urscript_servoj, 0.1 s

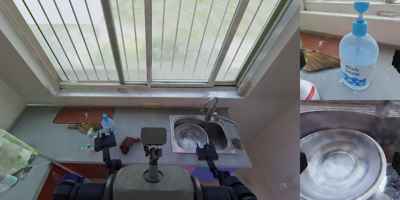R joints -90 72 110 -132 29 27 -5, 436 -433 64, 93 0 -37, 1 -100 3, 82. L joints 63 123 -73 -120 67 36 -27, 447 393 237, 92 34 -19, 35 -94 0, 82. Camera -97 4 1215, 68 2 -74, 2 -100 -1
servoj([-1.5706, 1.2616, 1.9157, -2.3115, 0.5004, 0.4781, -0.0841]) # right
rq_move(0) # right
servoj([1.0956, 2.1490, -1.2694, -2.0956, 1.1635, 0.6293, -0.4759]) # left
rq_move(0) # left

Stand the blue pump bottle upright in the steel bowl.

servoj([-1.5767, 1.2584, 1.9159, -2.3077, 0.5026, 0.4727, -0.0837]) # right
servoj([1.0487, 2.1507, -1.2656, -2.0430, 1.2467, 0.6621, -0.5480]) # left
